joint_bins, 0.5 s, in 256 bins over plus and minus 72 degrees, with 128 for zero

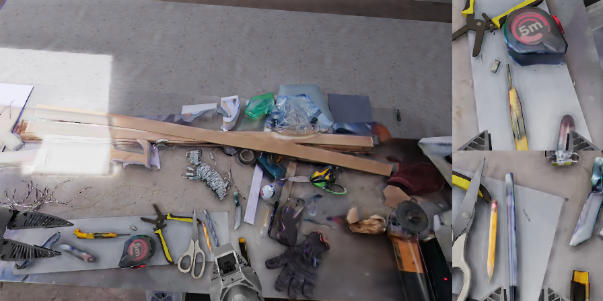R joints 45 -30 -149 -142 153 7 -42, 388 -74 74, 32 10 -94, 32 -95 1, 26. L joints -40 68 154 -78 -44 -23 -71, 439 337 122, -9 -49 -87, -99 17 1, 58. Camera 436 -53 706, 38 -4 -92, -1 -100 4

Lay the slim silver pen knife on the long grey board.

149 110 117 124 125 107 130 120 128 128 128 128 128 128 128 128
